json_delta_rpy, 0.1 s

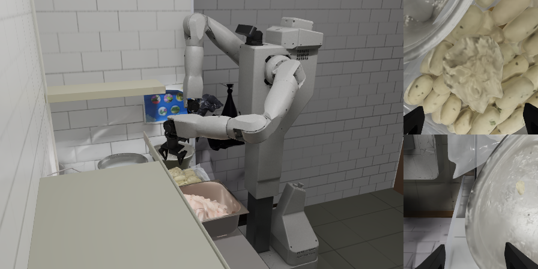R 403 -111 181, -1 0 -100, 100 0 -1, 51. L 575 77 162, -5 -18 -98, -64 76 -10, 87. Camera 1023 1691 913, -33 -88 -34, -94 35 0

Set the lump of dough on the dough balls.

{"done": true}
